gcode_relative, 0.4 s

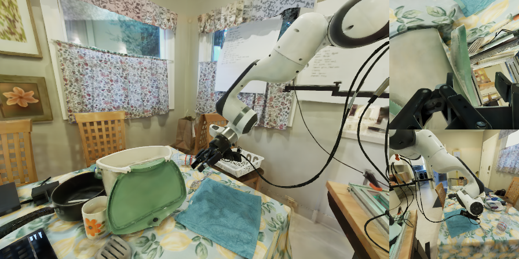R 661 2 160, 42 75 -52, -74 61 28, 54. Camera 454 524 481, 38 -88 -27, -92 -40 4

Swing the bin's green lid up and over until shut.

G91 G1 X-0.1 Y-0.6 Z0.1 A0.0 B-0.3 C0.1 S54.0
